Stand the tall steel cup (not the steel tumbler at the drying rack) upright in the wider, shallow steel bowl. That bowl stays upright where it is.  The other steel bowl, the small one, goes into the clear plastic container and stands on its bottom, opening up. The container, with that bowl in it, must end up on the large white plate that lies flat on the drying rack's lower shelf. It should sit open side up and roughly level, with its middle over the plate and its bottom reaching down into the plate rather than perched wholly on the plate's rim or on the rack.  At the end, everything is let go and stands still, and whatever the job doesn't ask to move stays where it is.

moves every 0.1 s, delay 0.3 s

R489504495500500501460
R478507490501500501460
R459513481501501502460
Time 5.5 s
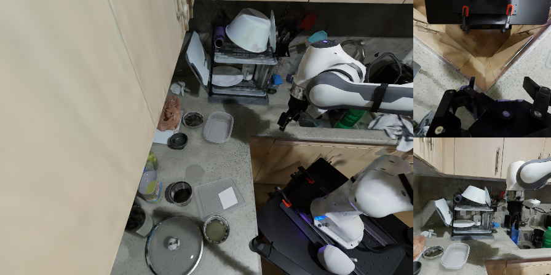C552 R589649378506600497419503442088e659562287

R445518474501501503465
R435521470501502504475
R432523469501502504485
R432523469501502504494
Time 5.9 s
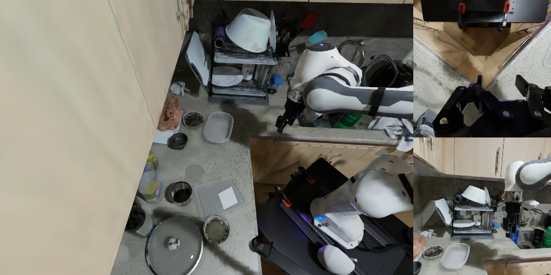C552 R582651374504600499419503441056e658561288

R432523469501502504500
R431523469500503504500
R430522470500503504500
R428521470500503504500
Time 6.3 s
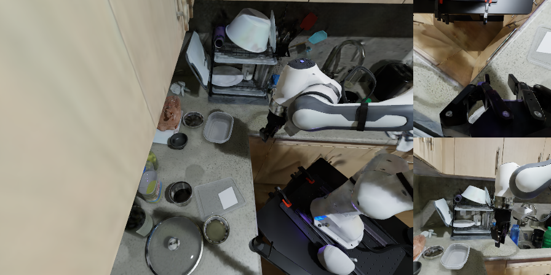C552 R562657364500600502419501441040e653560292

R426520471499502504500
R425520470499502504500
R425521470499502503500
R425521471499503503500
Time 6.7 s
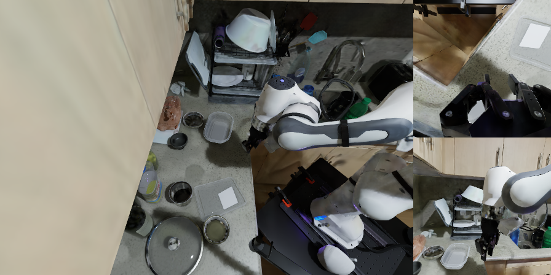C552 R544664355496600505418500442040e645558297

R425522472500502503500
R424522473501502503500
R424523474501502503500
R423523473501502503500
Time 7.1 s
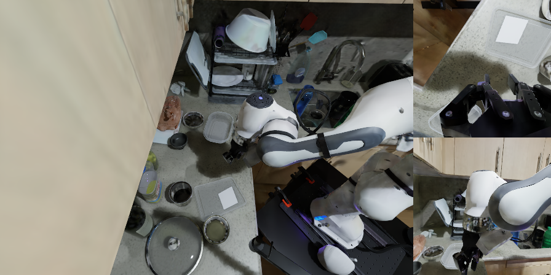C552 R526669346492600505418496443040e635558304

R423523473500502503500
R426524474500502503500
R430525476501502503500
R437528480
